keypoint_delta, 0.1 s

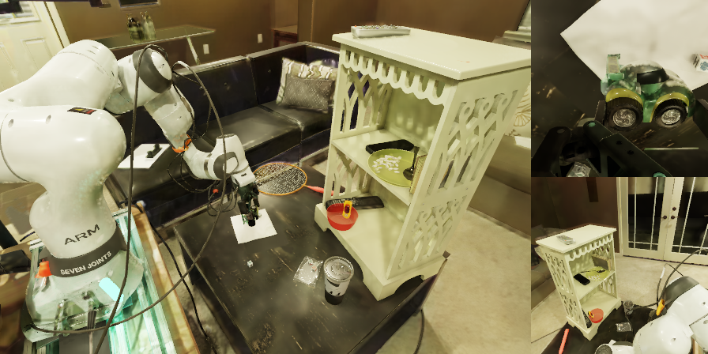R -76 803 869, 25 96 -14, 31 6 95, 76. Camera 895, -2 58 81, 100 4 0

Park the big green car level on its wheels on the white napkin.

R506501498504504540480499464
